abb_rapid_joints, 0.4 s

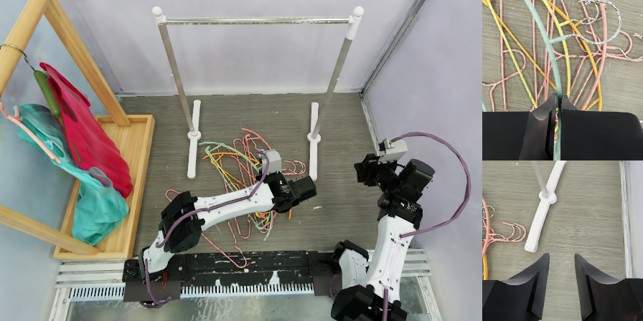R joints -33 48 43 -26 -34 -18, 269 -372 209, 90 9 -43, 9 -100 -1, 34. L joints -71 120 106 -66 -46 -78, 239 -72 127, 71 13 -69, 20 -98 2, 6. Camera -86 28 947, 46 -2 -89, -3 -100 1
T_ROB_R: MoveAbsJ [-32.9,47.8,43.1,-26.1,-34.1,-17.7], vmax, fine, tool0;
T_ROB_R: g_MoveTo 34.0;
T_ROB_L: MoveAbsJ [-71.1,119.8,106.0,-66.4,-46.3,-78.5], vmax, fine, tool0;
T_ROB_L: g_MoveTo 5.7;

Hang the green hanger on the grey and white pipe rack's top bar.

T_ROB_R: g_MoveTo 33.4;
T_ROB_L: MoveAbsJ [-69.6,110.1,99.1,-54.2,-44.2,-72.2], vmax, fine, tool0;
T_ROB_L: g_MoveTo 0.0;
